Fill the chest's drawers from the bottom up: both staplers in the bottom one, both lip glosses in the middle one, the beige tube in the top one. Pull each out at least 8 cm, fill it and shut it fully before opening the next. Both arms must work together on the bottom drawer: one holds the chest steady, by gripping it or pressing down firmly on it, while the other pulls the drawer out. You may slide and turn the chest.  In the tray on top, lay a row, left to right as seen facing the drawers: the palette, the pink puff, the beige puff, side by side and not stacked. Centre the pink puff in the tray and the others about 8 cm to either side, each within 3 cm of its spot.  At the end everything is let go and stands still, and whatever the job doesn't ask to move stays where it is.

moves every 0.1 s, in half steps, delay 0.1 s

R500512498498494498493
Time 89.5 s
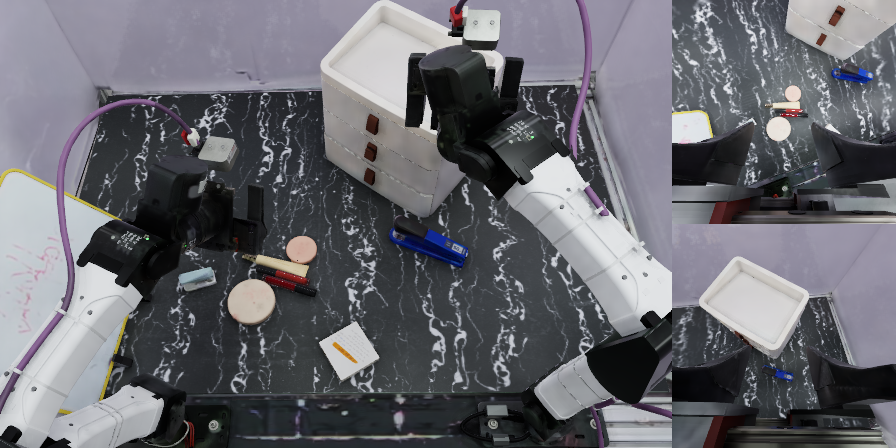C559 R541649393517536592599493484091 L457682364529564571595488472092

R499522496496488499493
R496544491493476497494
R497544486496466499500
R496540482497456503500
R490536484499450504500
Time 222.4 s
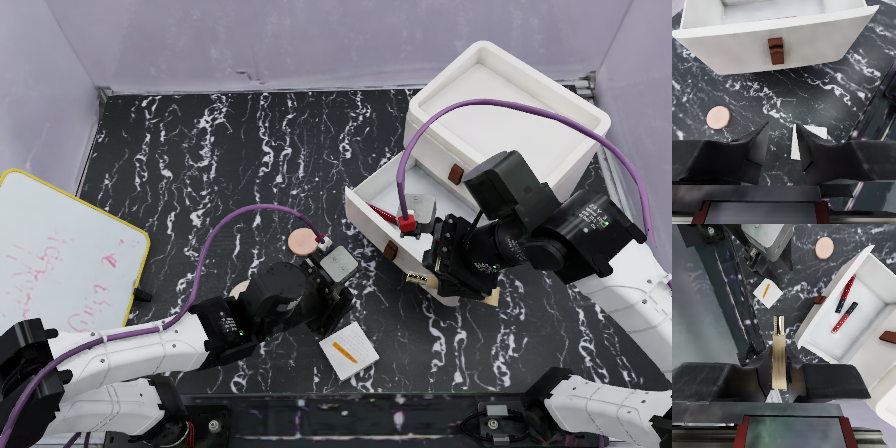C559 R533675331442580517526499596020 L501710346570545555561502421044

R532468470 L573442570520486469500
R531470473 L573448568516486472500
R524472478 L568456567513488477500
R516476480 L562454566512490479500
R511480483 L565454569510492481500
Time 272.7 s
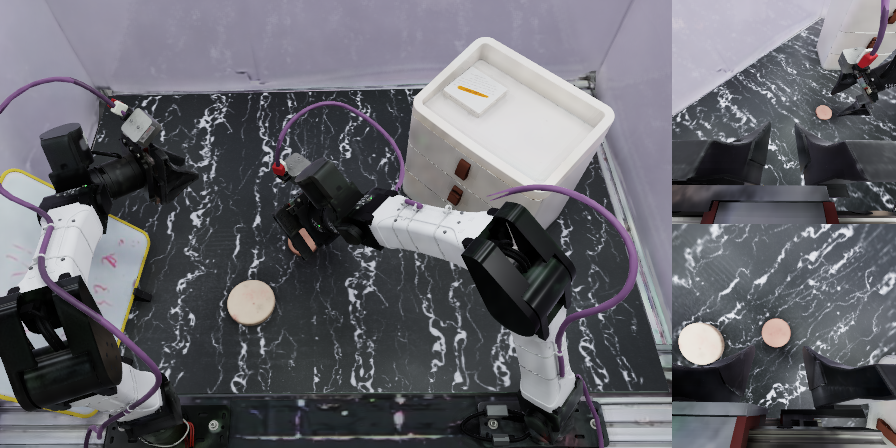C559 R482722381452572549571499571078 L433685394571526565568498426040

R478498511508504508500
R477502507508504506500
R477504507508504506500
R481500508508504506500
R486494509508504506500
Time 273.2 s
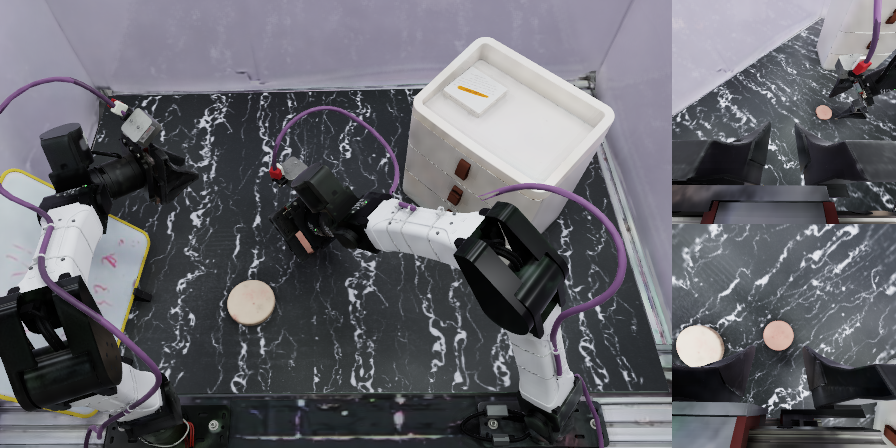C559 R481724381452572550571499570078 L433685394571526565568498426040

R488490511506504507500
R490488510506504507500
R490490510505502505500
R490488510505502505500
R492490510505502505500
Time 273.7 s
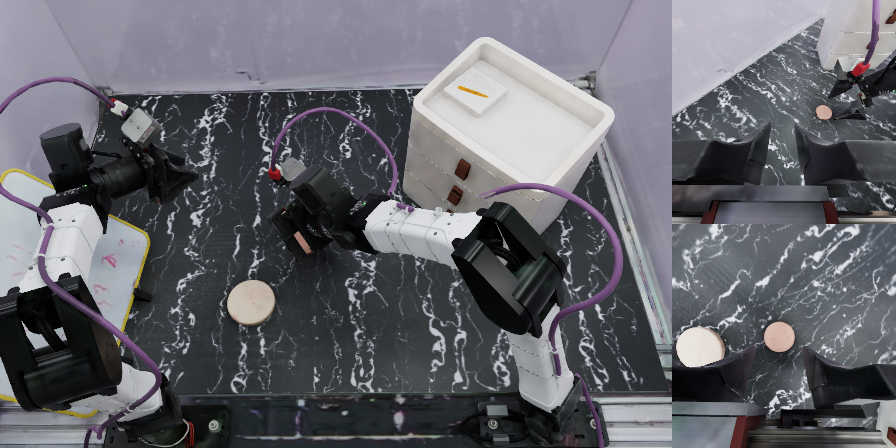C559 R480725381452572551572499570078 L433685394571526565568498426040

R494490508505502505500
R495492505
R496496501
hold
R501502496
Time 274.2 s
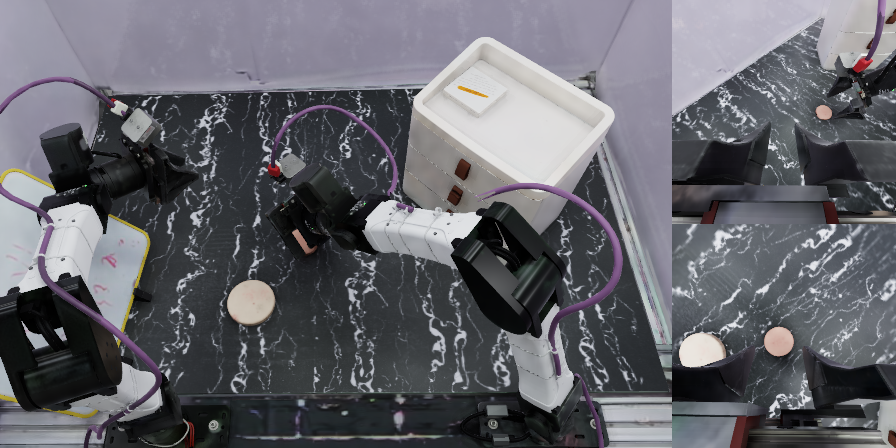C559 R479723382451569553572499569078 L433685394571526565568498426040

R503502497
R503502497
R503502497
hold
hold
hold
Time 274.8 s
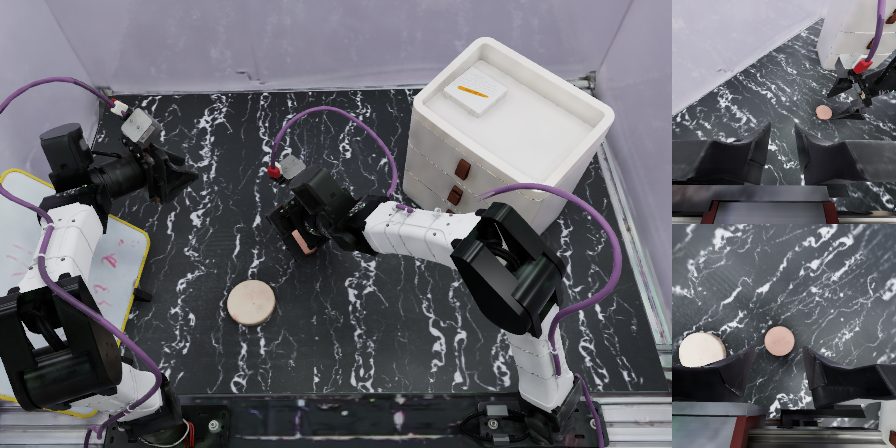C559 R479724382451569553572499569078 L433685394571526565568498426040

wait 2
R498508502
R495518505
R492532508
R488548511
R490556508
R493556506
R495544503
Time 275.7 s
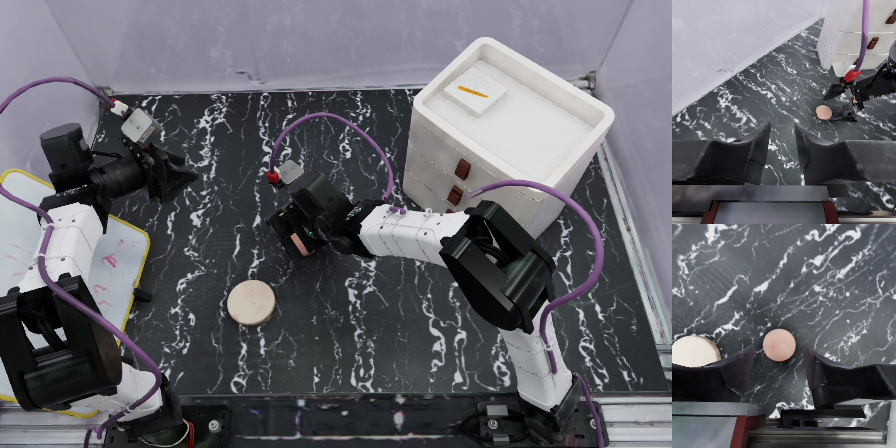C559 R478729383451570553572499569078 L433685394571526565568498426040

R493534506
R493522506
R493516504
R497512503
R497510503
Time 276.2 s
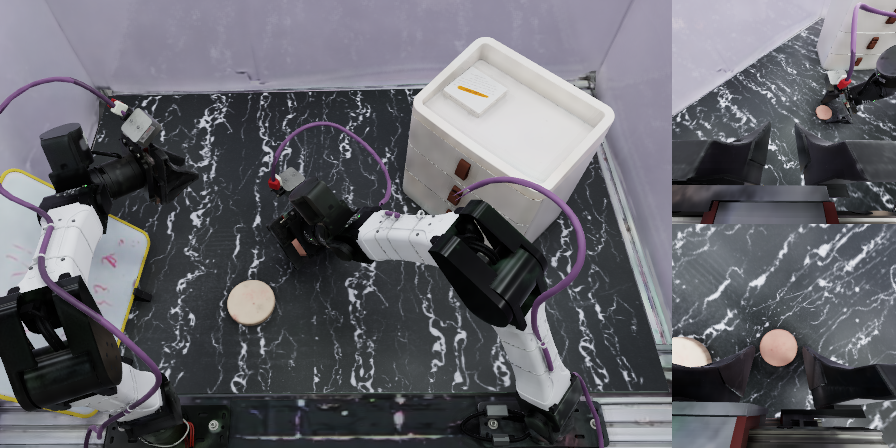C559 R478734383451569553572499569078 L433685394571526565568498426040

R496510501500500500477
R498512500500500498477
R498510500500500498483
R498508500
R500506500
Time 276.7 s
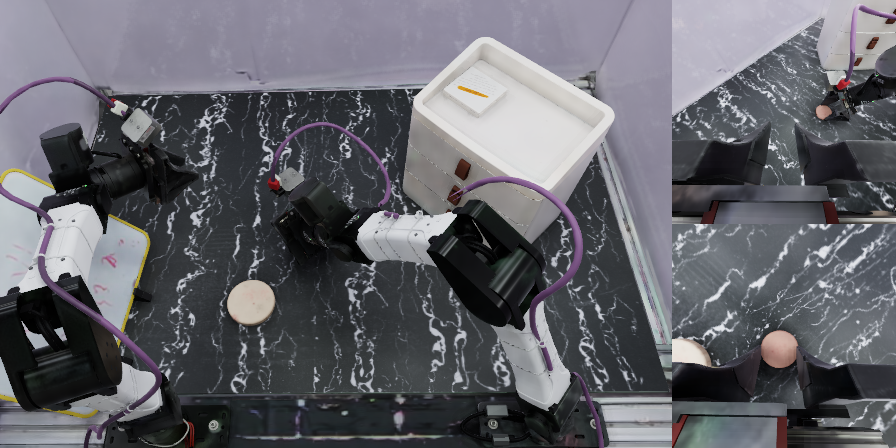C559 R477734383450569553572499569055 L433685394571526565568498426040

R502506500
R502506500
R502496498
R503486497
R503466497
R505448495
R505430495
R505410495
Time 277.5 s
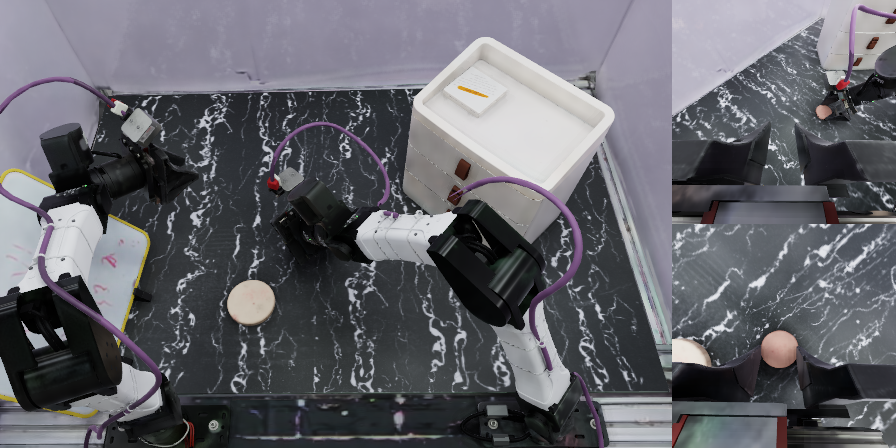C559 R478734383451570553572498569055 L433685394571526565568498426040

R503402497
R498392500506500507500
R491398506508500510500
R488410509508500510500
R488422509508500510500
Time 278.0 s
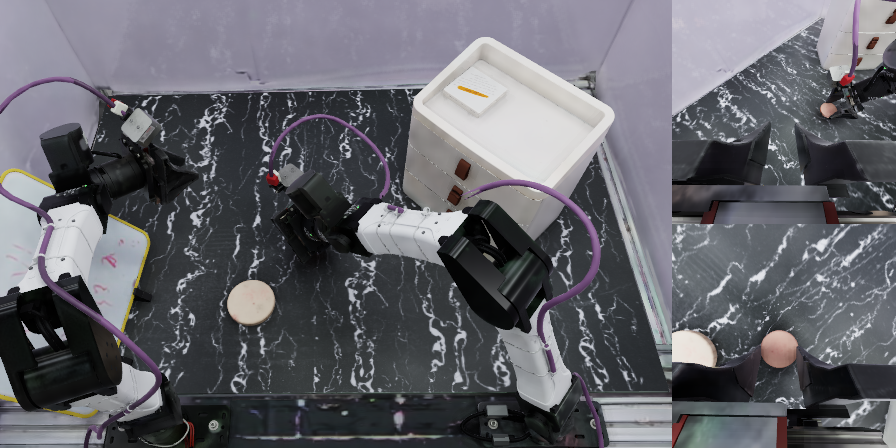C559 R480730381455574550572498569055 L433685394571526565568498426040

R490428508508500510500
R488428509509500512500
R488428509509500512500
R486430509509500512500
R488444509508500510500
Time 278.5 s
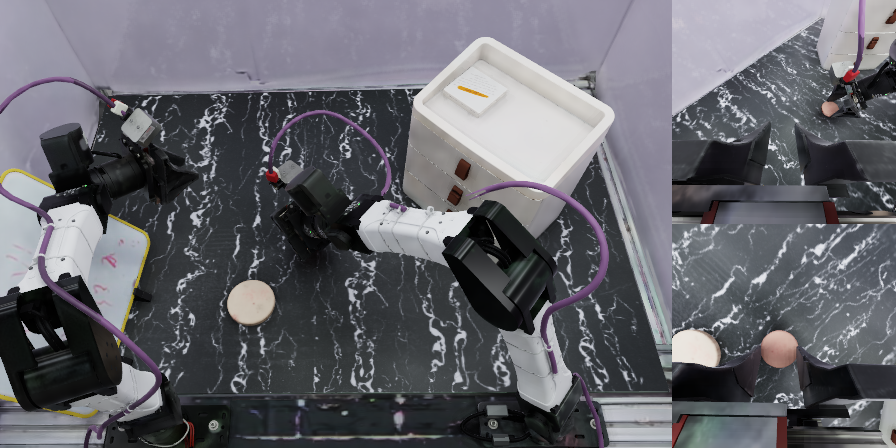C559 R479726381454573551572498569055 L433685394571526565568498426040

R493470506506500507500
hold
R502518498
R502520498
R502520498
R502520498
R502520498
R503518497
R503520497
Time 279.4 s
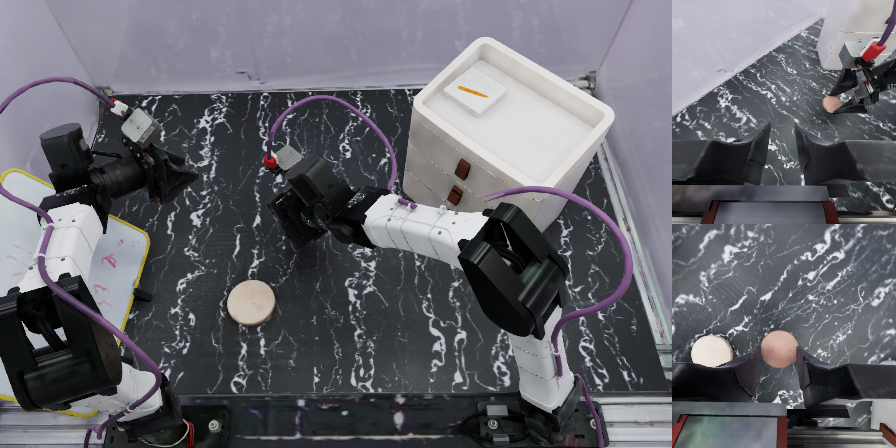C559 R477718383450568554573499569055 L433685394571526565568498426040

R505520497
R505520497
R503516497
R502508500
hold
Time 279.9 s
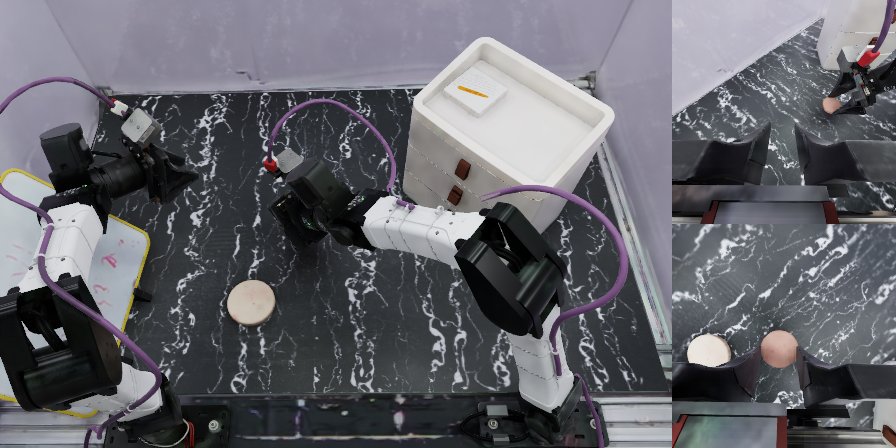C559 R478720382451569553572499569055 L433685394571526565568498426040

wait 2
R509486502
R515476505
R531452509
R545430510
R565396516
R577360522
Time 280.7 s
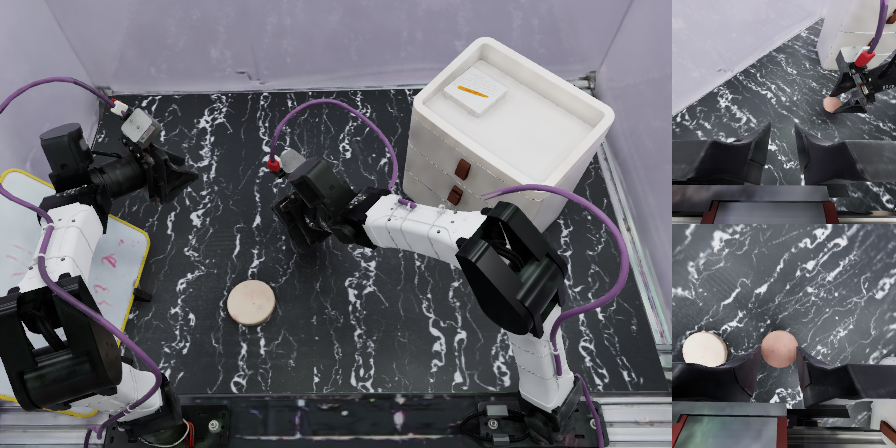C559 R481720383453571553573498568055 L433685394571526565568498426040

R581336523505496505500
R554364514505494505500
R554364511505492505500
R562368504502492502500
R577358507500492500500
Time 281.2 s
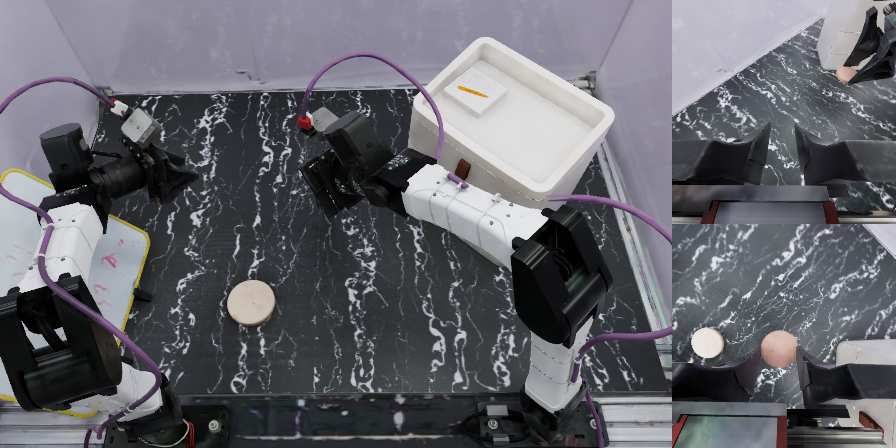C559 R493702388454569556576498565055 L433685394571526565568498426040

R563374506503494503500
R568364503505494505500
R570368494503492503500
R586360499500490502500
R600350506503492503500
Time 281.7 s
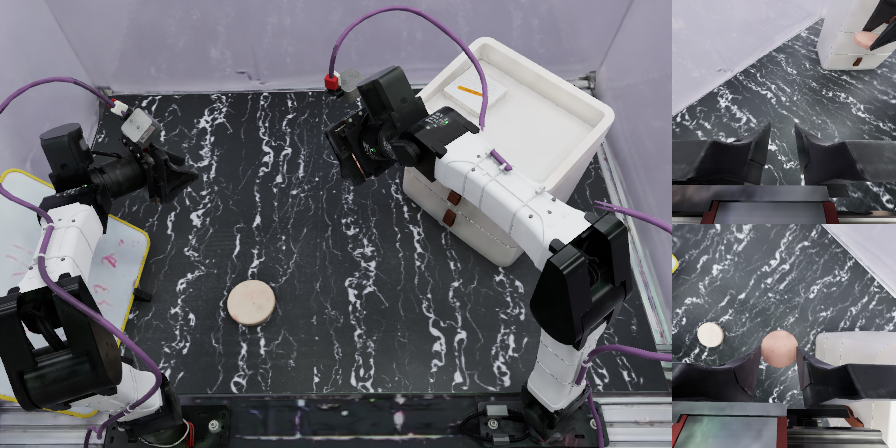C559 R504685392454570555576499565055 L433685394571526565568498426040

R618364506502492502500
R623390499498490498500
R613426491493486497500
R600456490491484496500
R588480489489484496500
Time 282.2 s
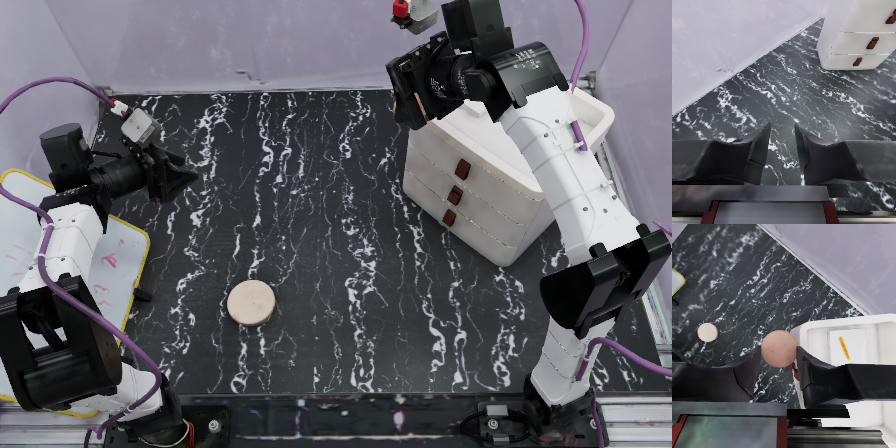C559 R528658400454565561578497562055 L433685394571526565568498426040

R556492483489484496500
R557488487494484499500
R562486492498484500500
R577482497500484502500
R563482498500488502500
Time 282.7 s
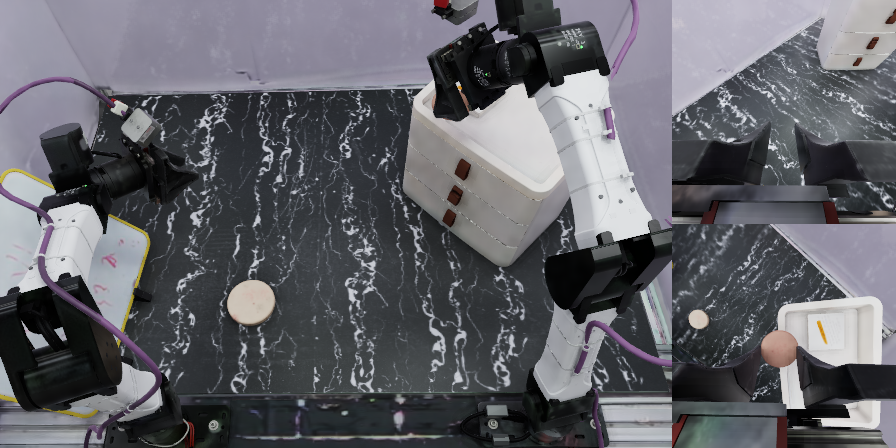C559 R542658401455569556577498564055 L433685394571526565568498426040

R561490499501486504500
R554496496501484504500
R558498495501484504500
R549496497501486504500
R540494495501486504500
